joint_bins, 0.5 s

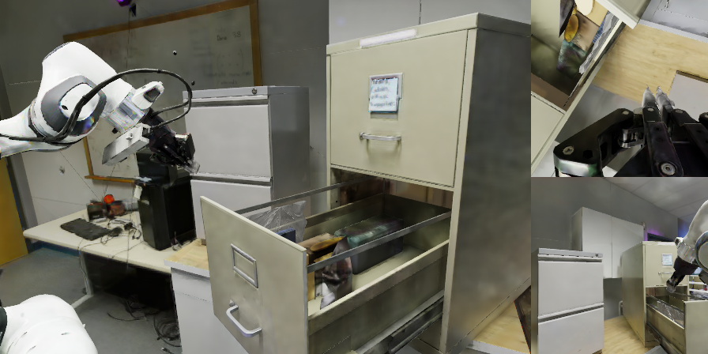R joints -15 -63 17 -141 0 120 -13, 367 11 489, 63 -26 -73, -6 92 -38, 0. Camera -176 -545 642, 81 53 -24, 53 -84 -5

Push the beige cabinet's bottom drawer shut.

118 92 116 107 135 108 153 1
